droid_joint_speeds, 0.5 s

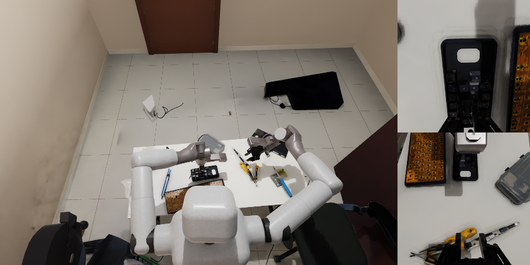R joints 93 62 -113 -72 45 -10 72, 437 -278 131, -6 61 -79, 100 8 -1, 28. L joints -97 3 123 -78 -73 56 -27, 412 -4 40, 0 0 -100, -100 -10 0, 13. Camera -116 24 1296, 54 -2 -84, -8 -100 -2

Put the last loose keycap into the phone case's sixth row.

[0.00, 0.00, 0.00, 0.00, 0.00, 0.00, 0.00, 0.60, 0.05, -0.15, 0.00, 0.18, 0.01, 0.00, -0.06, 0.87]
